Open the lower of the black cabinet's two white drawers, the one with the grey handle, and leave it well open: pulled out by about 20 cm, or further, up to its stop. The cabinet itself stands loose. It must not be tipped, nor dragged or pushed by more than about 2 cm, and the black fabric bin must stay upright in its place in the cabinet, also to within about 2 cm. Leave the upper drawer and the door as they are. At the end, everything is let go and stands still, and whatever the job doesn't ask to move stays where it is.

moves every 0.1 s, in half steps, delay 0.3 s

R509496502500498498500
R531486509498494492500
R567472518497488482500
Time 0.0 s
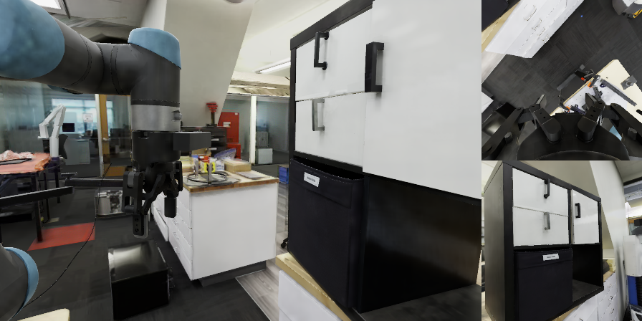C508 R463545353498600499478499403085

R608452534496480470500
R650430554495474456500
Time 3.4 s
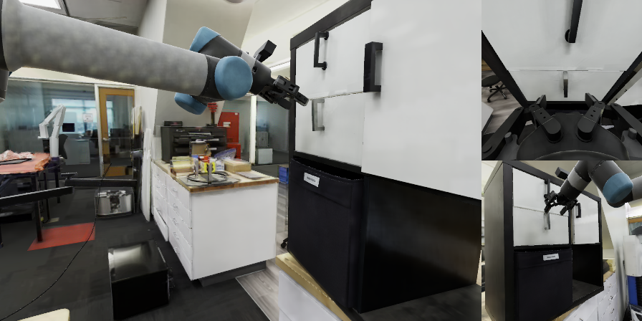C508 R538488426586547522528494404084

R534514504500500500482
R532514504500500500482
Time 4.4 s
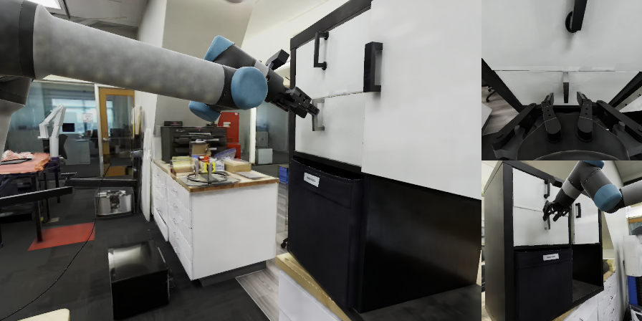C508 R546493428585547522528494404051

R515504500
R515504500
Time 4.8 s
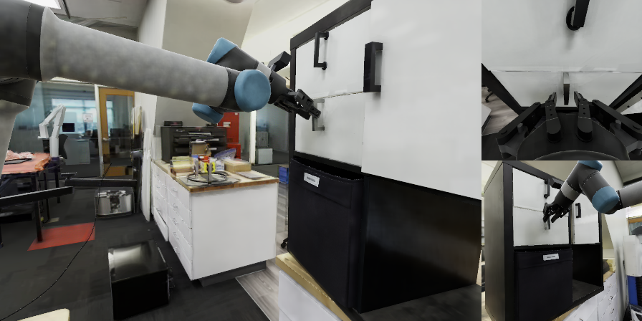C508 R548493428585547522528494404039

R510502499
R510502499
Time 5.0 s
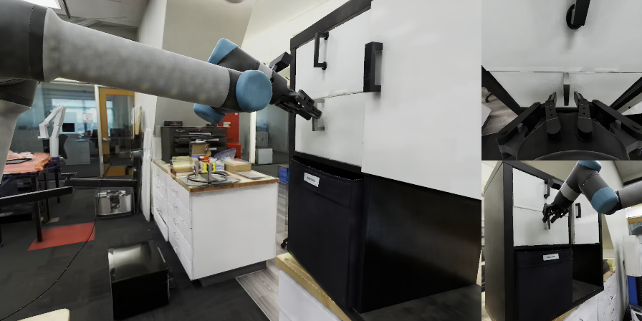C508 R549494428585547522528494404039

R510502499
R510500499
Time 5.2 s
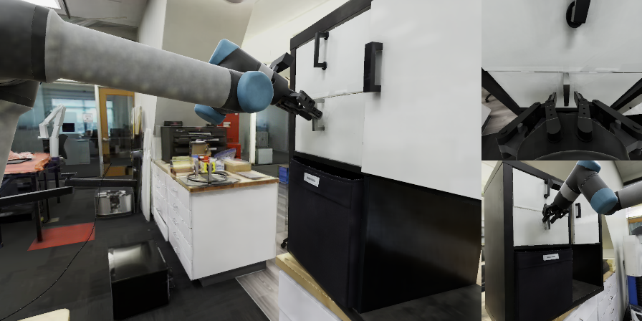C508 R549494428585548522528494404039

R510500499
R510500499
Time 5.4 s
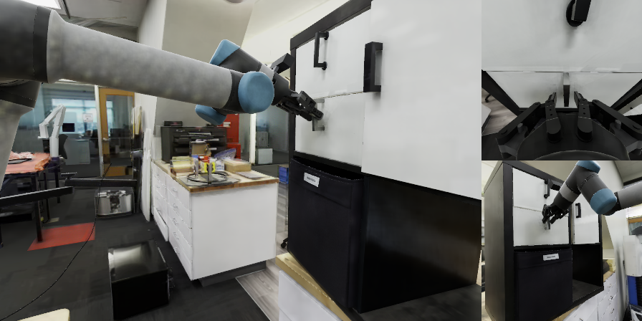C508 R550494428585548522528494404039

R510500499
R510502499
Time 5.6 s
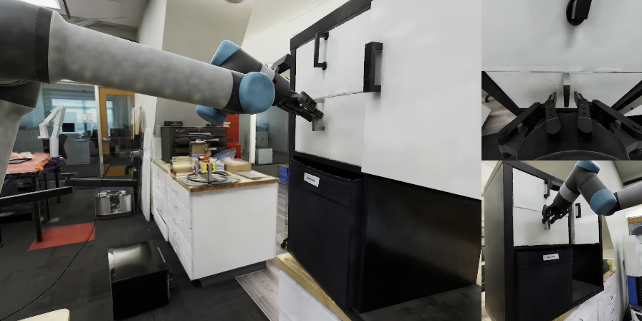C508 R550495429585548522528494404039

R510502499
R508500500
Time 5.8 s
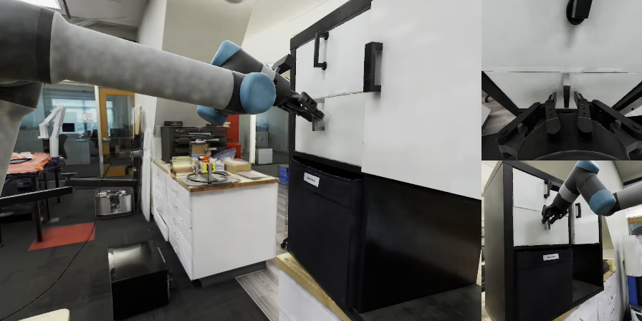C508 R551495429585548522528494404039

R508500498
R506498499
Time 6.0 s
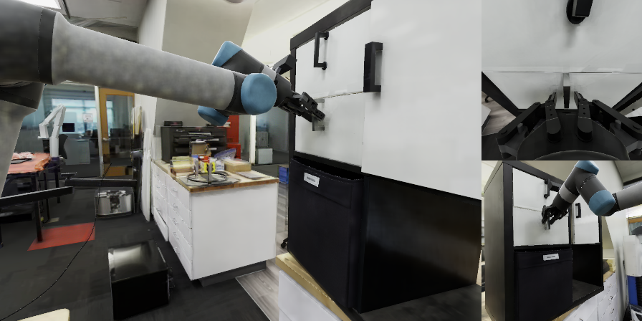C508 R551495429585548522528494404039

R504498499
R503498497
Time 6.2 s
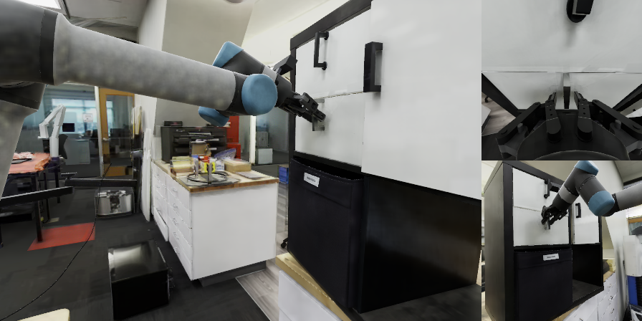C508 R551495429585548522528494404039

R503498497
R501498498
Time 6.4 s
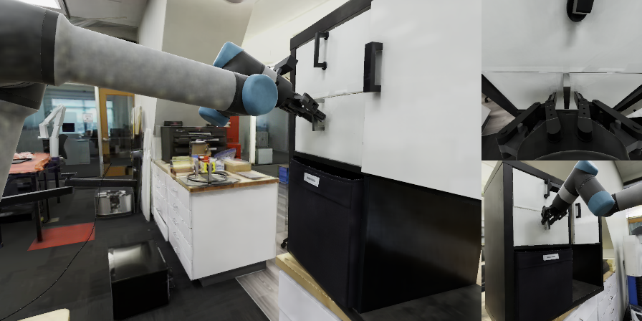C508 R552495429585548522528494404039

hold
hold
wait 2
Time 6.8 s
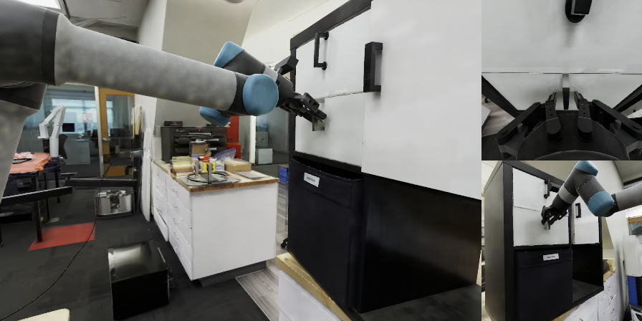C508 R552495429585547522528494404039

R500500498
R501500496
R501500496500500500460
R501500496500500500460
R500500498500500500460
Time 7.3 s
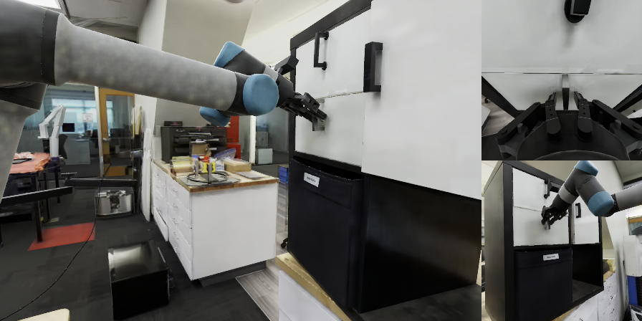C508 R552495429585547522528494404039

hold
R498500499500500500475
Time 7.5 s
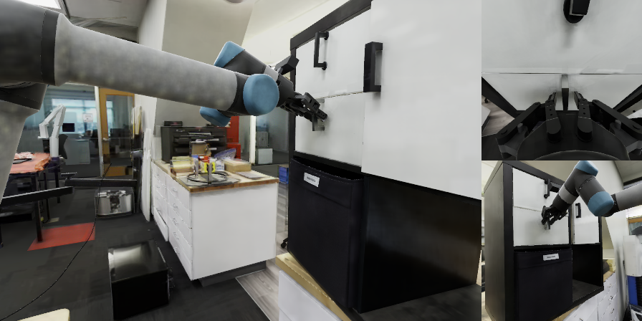C508 R552495428585547522528494404039

R500500500500500500488
R500500500500500500488
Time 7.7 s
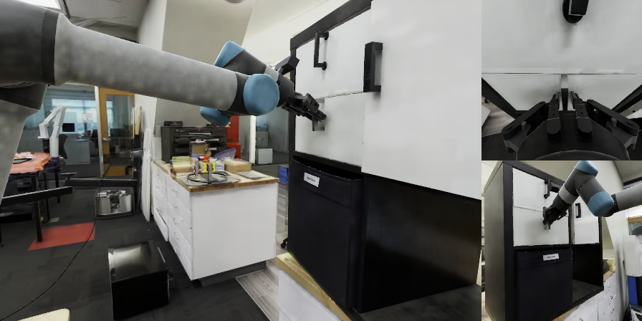C508 R552495428585547522528494404018

R500500500500500500488
hold
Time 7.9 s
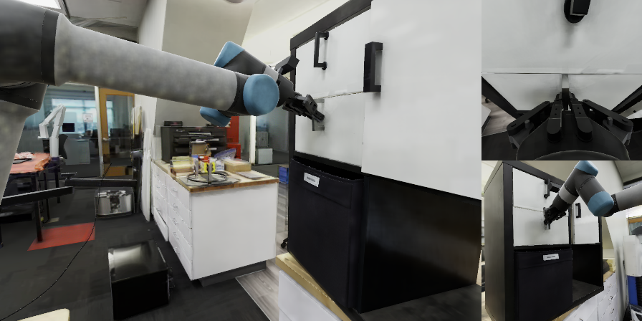C508 R552495429585547522528494404011

R489500497
R478500493
R466502490
R458502488
R453502485
R451502486
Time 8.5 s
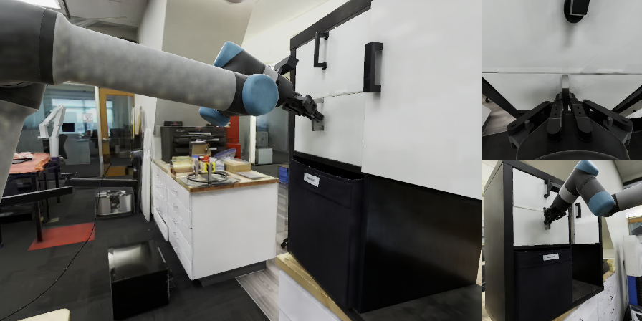C508 R552495428585547523528494404011

R449502486
R458502488
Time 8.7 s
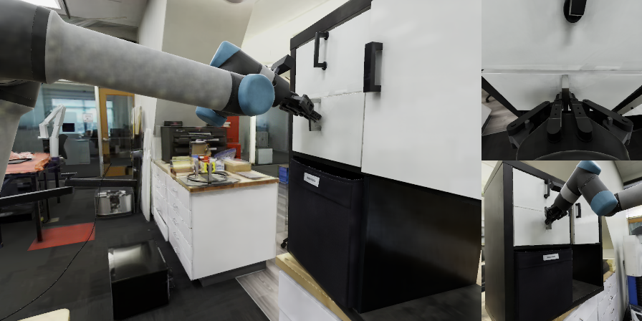C508 R549495428585547523529494404011

R458502488
R455502487
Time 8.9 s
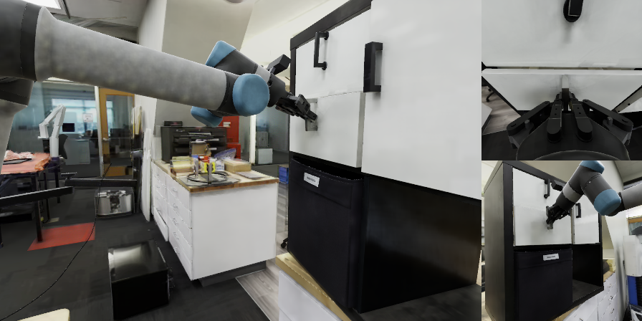C508 R546495427585547523529494404011

R453502487
R451502486
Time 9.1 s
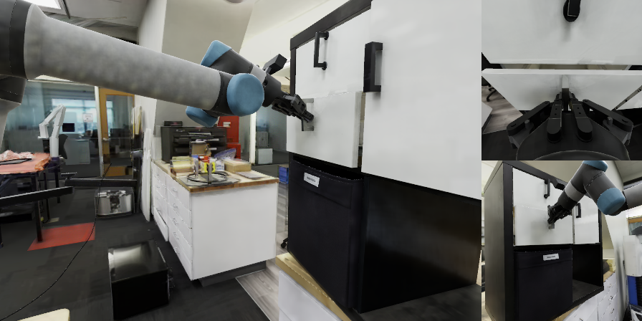C508 R544495426585547523529494404011

R451502486
R448502484
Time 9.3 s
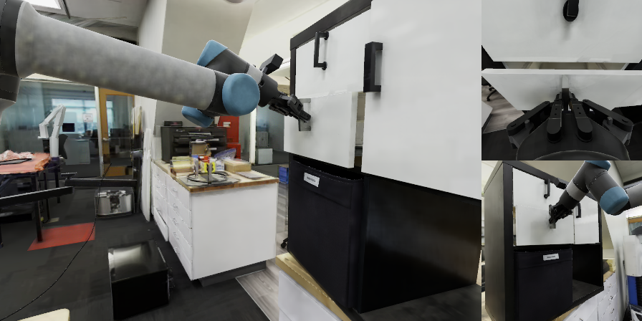C508 R542495425585547523529494404011

R448502484
R457502486
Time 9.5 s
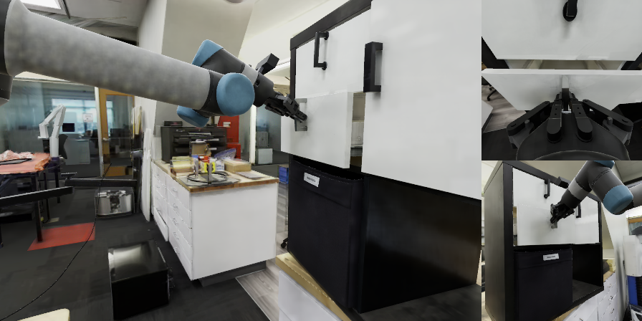C508 R539496425585547523529494404011

R458502488
R457502486
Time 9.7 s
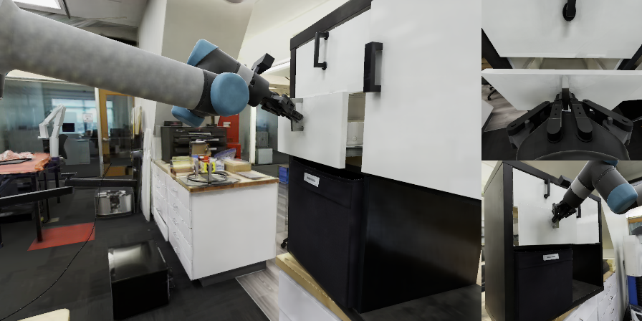C508 R536496424585547523529494404011

R455502487
R451502486
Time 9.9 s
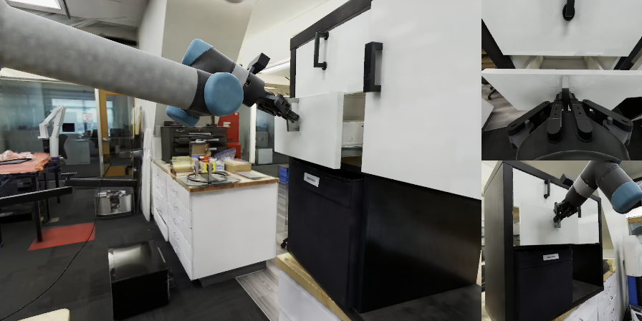C508 R533496423585547523529494404011

R451502486
R448502484
